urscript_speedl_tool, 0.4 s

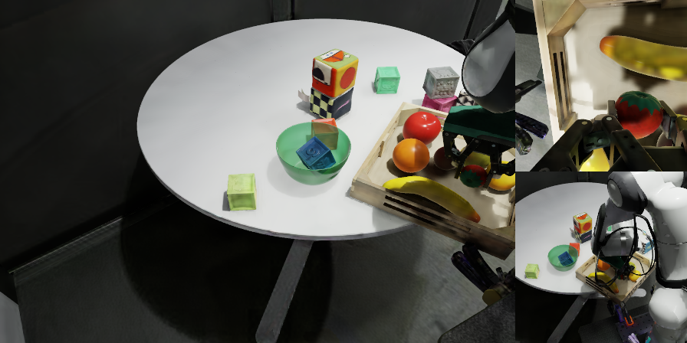R 370 506 454, 4 100 -9, -79 9 61, 46. Camera 561, -5 71 70, 100 8 0

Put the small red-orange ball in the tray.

speedl(in_tool([0.003, -0.004, 0.024, 0.00, 0.00, 0.00]), a=5)
rq_move(239)
